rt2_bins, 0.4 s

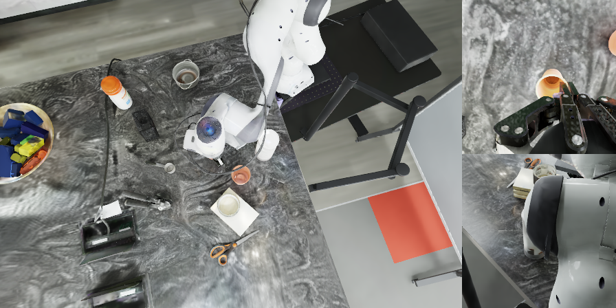R 511 280 128, -1 -10 -100, -15 98 -9, 4. Camera 581 591 1160, -12 -26 -96, -90 43 0

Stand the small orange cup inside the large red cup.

0 97 187 140 129 128 128 255
